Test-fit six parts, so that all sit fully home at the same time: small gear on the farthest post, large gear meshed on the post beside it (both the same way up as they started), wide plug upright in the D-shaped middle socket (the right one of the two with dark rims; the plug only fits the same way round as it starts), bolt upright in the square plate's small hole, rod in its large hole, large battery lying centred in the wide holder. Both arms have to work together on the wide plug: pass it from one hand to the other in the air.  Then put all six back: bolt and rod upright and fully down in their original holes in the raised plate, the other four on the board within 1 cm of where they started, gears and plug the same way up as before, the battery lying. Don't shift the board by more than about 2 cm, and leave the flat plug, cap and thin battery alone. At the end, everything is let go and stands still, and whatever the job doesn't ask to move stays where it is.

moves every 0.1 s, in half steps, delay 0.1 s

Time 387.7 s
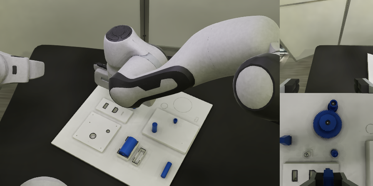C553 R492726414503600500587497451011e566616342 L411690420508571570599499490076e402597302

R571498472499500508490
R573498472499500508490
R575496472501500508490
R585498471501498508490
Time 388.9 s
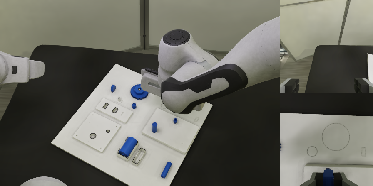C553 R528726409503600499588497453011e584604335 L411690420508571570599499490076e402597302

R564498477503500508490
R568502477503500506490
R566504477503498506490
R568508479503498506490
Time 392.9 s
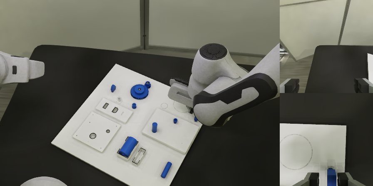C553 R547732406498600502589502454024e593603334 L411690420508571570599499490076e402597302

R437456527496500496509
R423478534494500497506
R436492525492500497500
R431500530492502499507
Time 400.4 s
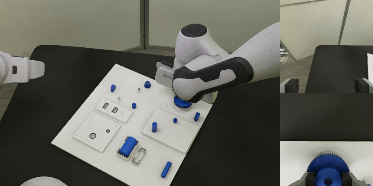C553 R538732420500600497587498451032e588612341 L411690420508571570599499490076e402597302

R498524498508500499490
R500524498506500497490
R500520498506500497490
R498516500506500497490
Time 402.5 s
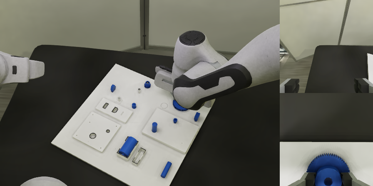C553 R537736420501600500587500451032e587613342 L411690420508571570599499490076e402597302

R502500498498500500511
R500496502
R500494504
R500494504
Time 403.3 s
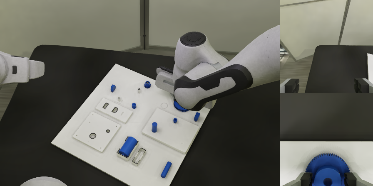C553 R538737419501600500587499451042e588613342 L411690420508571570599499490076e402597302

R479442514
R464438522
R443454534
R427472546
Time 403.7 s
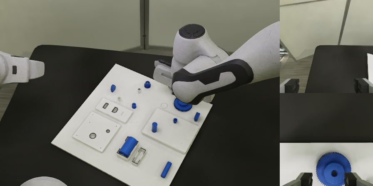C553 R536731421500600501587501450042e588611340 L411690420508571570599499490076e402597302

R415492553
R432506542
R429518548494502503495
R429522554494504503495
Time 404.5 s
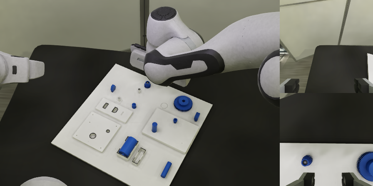C553 R517725433500600502587501452036e577620345 L411690420508571570599499490076e402597302

R454540539
R458540535
R465534530
R476534521
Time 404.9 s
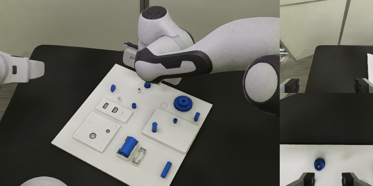C553 R511728437500600501587501451036e573626348 L411690420508571570599499490076e402597302

R484534516
R489534511
R491534509
R491532509
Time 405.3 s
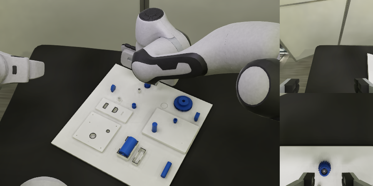C553 R510731439500600501587501450036e571630349 L411690420508571570599499490076e402597302

R491532507
R491528507
R491522507
R491516509
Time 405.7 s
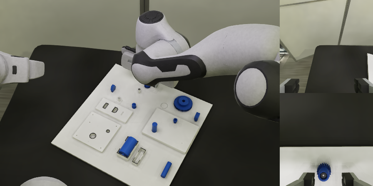C553 R510734438500600500587500450036e571632350 L411690420508571570599499490076e402597302

R491514509
R491512509
R491512507
R492510503
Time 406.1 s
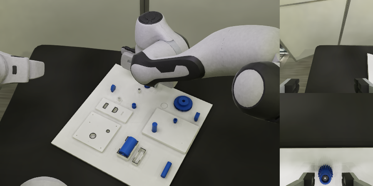C553 R509735439500600500587500450036e570633350 L411690420508571570599499490076e402597302

R496506500
R500500500
R504496500
R504496500
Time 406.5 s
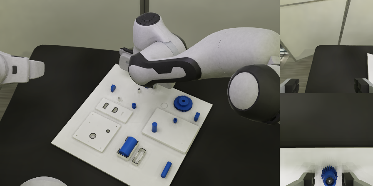C553 R508737440500600500587499450036e569635350 L411690420508571570599499490076e402597302

R504496498
R502498498
R502498498
R502498498
R502498498
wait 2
R502498498500500500463
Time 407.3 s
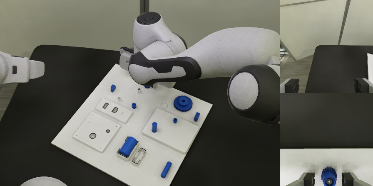C553 R508736440500600499587499450036e569635350 L411690420508571570599499490076e402597302

R502498498500500500463
R502498498500500500478
R500498498502500502485
R500498496502500502485
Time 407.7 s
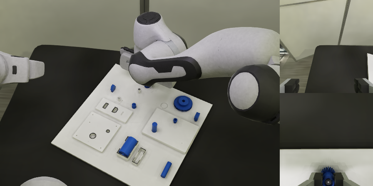C553 R508736440500600499587499450014e569635350 L411690420508571570599499490076e402597302

R500498496502500502485
R500486498
R498476498
R500466498
R500460498
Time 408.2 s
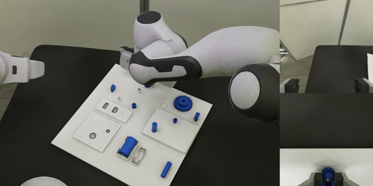C553 R509735440500600500587499450014e569634350 L411690420508571570599499490076e402597302

R500460496
R500460496
R501458492
R503456490
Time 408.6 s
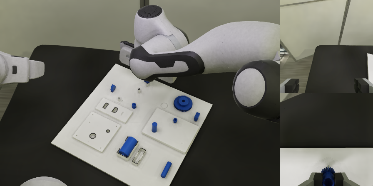C553 R508729440499600501587501450014e570630349 L411690420508571570599499490076e402597302

R520462464
R538470440
R539482437
R544488427
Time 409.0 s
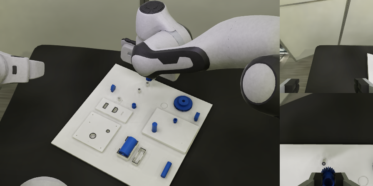C553 R511724437500600500587500451014e573624347 L411690420508571570599499490076e402597302

R546494421500502500490
R547496412
R544512419
R537524432
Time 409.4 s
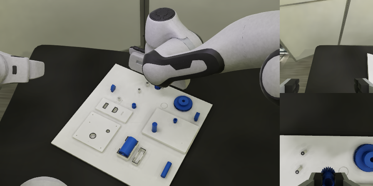C553 R518724427500600498588499452014e578616344 L411690420508571570599499490076e402597302

R528532447
R515536468
R508536485506504499490
R502532498506504497490
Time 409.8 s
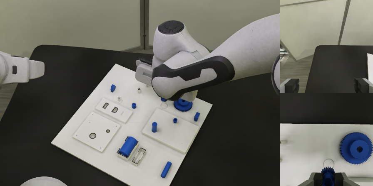C553 R522729419499600497587499451014e581612342 L411690420508571570599499490076e402597302

R499530506506502499490
R495526511506502499490
R491528513508502499490
R491532513508502499490
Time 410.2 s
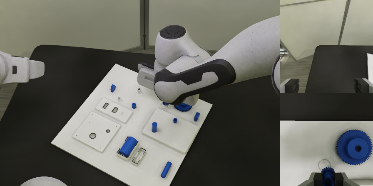C553 R523731417500600496587498451014e582613342 L411690420508571570599499490076e402597302

R489528511506502499490
R489528511506502499490
R489528513506502499490
R490524515508502499490
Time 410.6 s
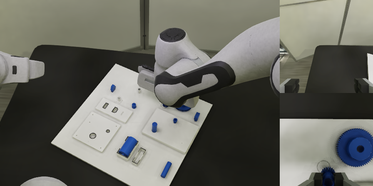C553 R523733417500600496587498451014e582614342 L411690420508571570599499490076e402597302

R490522515508502499490
R490518515506502499490
R490516515506502499490
R490514515506502499490
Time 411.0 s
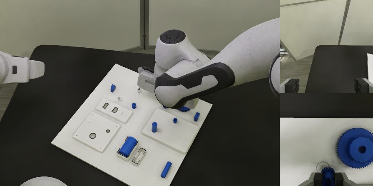C553 R523734417500600497587498451014e581614343 L411690420508571570599499490076e402597302

R490514515
R491510513
R495506511
R499502506
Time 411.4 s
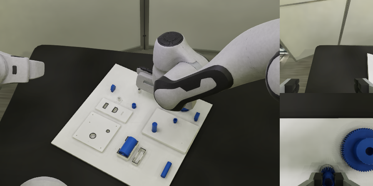C553 R522736418500600499587499450014e581616344 L411690420508571570599499490076e402597302

R500498504
hold
hold
hold
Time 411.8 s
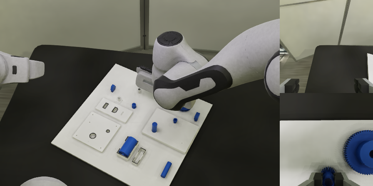C553 R522736419500600500587500450014e580616344 L411690420508571570599499490076e402597302

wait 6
R502498498500500500514
R502498498500500500514
R502498498500500500514
hold
hold
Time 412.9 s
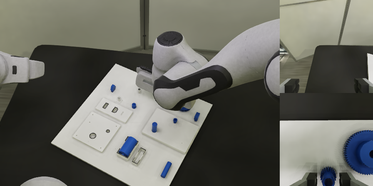C553 R522736419500600500587500450029e580616344 L411690420508571570599499490076e402597302

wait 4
R502480498
R502460498
R495434489
R489416477
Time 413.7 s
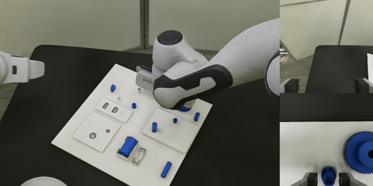C553 R522735420500600500587500450028e580616344 L411690420508571570599499490076e402597302

R475428450496500498505
R462450428496502498505
R454472410494502499505
R449486403494502499507
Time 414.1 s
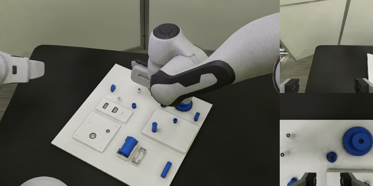C553 R517725415500600502587501451032e580609339 L411690420508571570599499490076e402597302

R445492405496502498507
R444494410
R461492438
R461492438500504502506
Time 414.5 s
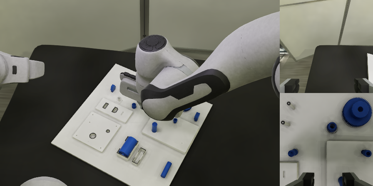C553 R509725402501600499588499452037e577604336 L411690420508571570599499490076e402597302

R459492438500504502506
R452494427
R460494442
R457492438502502502507
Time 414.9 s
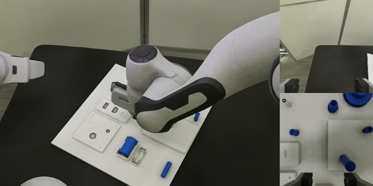C553 R503725393501600499587499451042e574602334 L411690420508571570599499490076e402597302

R455492436502502502507
R452494433502502502505
R462494444
R469508457
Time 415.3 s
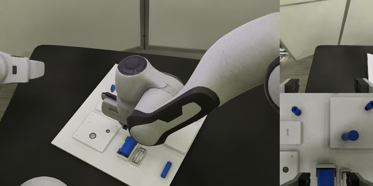C553 R496725383500600499587499451048e571600332 L411690420508571570599499490076e402597302

R479520472
R484528480
R486532485
R487528493
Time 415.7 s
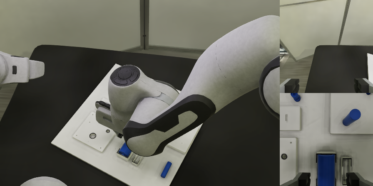C553 R494726378501600499587499451048e568600331 L411690420508571570599499490076e402597302

R488528499
R490528503
R490530505
R490532505
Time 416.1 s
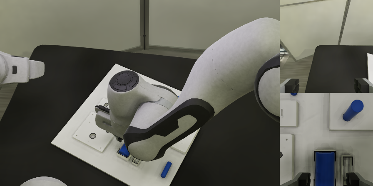C553 R493729376501600500587499451048e567601331 L411690420508571570599499490076e402597302

R489532507
R489532507
R487526509
R487520509
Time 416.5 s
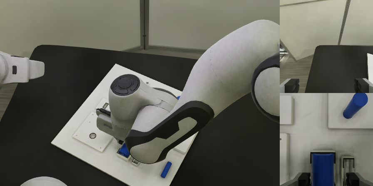C553 R494732376501600500587499451048e567602332 L411690420508571570599499490076e402597302

R485514512
R485512512
R485510512
R485510512
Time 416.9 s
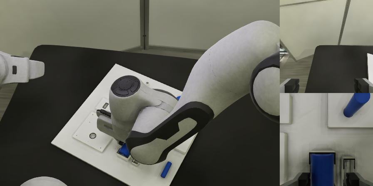C553 R494733376501600500587499451048e566603333 L411690420508571570599499490076e402597302

R487510509
R491510507
R494506505
hold
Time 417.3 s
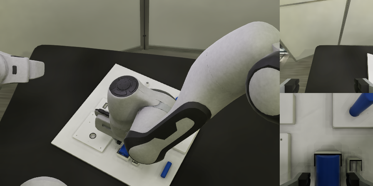C553 R492734377500600500587500451048e566604334 L411690420508571570599499490076e402597302

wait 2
R502496498
R502496498
R502496498
R502496498
R502496498
R502496498
R502496498
R502496498500500500468
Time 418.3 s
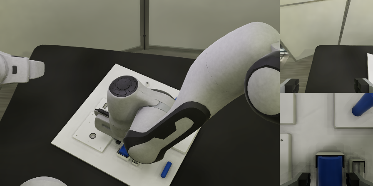C553 R492734377500600500587500450048e565605334 L411690420508571570599499490076e402597302

R502496498500500500468
R502496498500500500481
R502496498500500500486
R502496498500500500486
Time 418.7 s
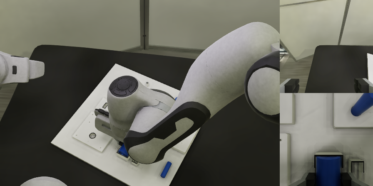C553 R492734377500600500587500450031e565604334 L411690420508571570599499490076e402597302

R502496498500500500486
R502486498
R502476498
R502468498
R502460500
R504458498
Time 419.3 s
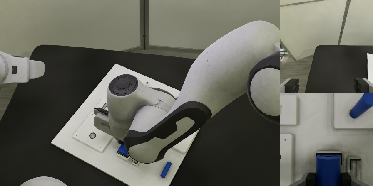C553 R491732377500600501587501451031e566603333 L411690420508571570599499490076e402597302

R508460495
R511460493494500497490
R515460492494500497490
R540464478494498497490
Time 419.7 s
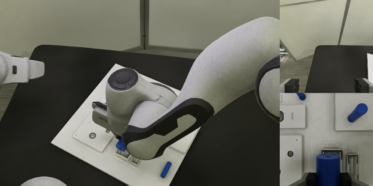C553 R490726378498600503586503450031e568599330 L411690420508571570599499490076e402597302

R564470461493498495490
R587480446493496495490
R596488439496496496490
R594492440496496498490
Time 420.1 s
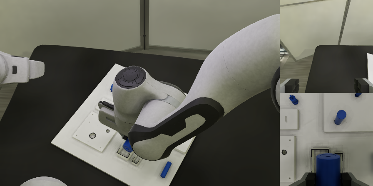C553 R497722374500600501587501450031e571594326 L411690420508571570599499490076e402597302

R579514447
R562530457
R543540469
R526544483
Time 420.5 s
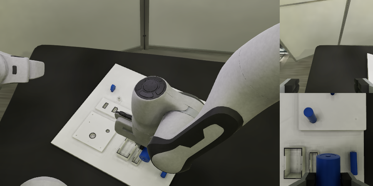C553 R508724367500600500587500451031e574590321 L411690420508571570599499490076e402597302

R513544495
R502542500
R494540501
R492536501
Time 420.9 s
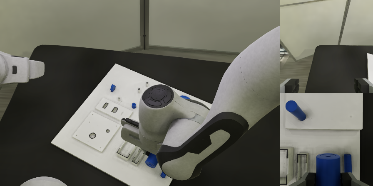C553 R512728365501600501588500452031e574591322 L411690420508571570599499490076e402597302

R492534505
R491534507
R491528509
R491530509
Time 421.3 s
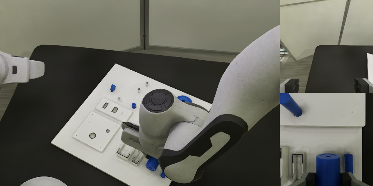C553 R512731364501600501588500452031e573592324 L411690420508571570599499490076e402597302

R491530511
R491528511
R491524511
R491520509
